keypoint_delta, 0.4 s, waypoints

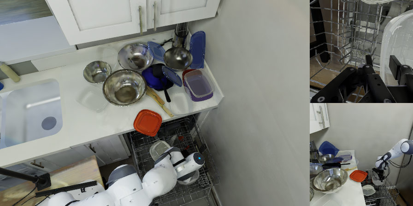R 162 1386 190, -24 97 -10, 89 26 38, 33. Camera 1187, 1 89 46, 100 -1 0

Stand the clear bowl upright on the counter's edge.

R505508501528509513471492488
